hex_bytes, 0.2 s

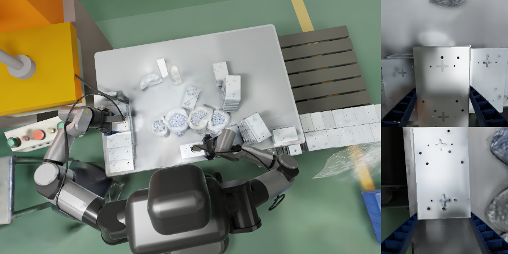R 69 1157 67, -30 95 -3, -13 -1 99, 80. L -424 1070 195, 26 97 3, 11 1 -99, 80. Camera 1184, -1 99 17, 100 1 0

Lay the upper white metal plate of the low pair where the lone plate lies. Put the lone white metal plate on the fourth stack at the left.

7F27FF8408047F67FD9F97EE7FD82B8008008009DE
